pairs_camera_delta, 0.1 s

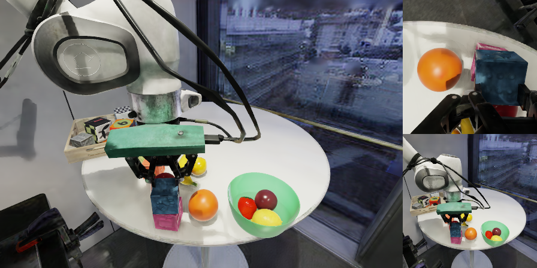R -77 114 413, 0 88 48, -100 3 -7, 45. Camera 400, -1 -88 -48

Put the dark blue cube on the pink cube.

position x=+2 y=-2 z=+1 rotation rx=+0.3 ry=-0.3 rz=+0.0 grip=-41
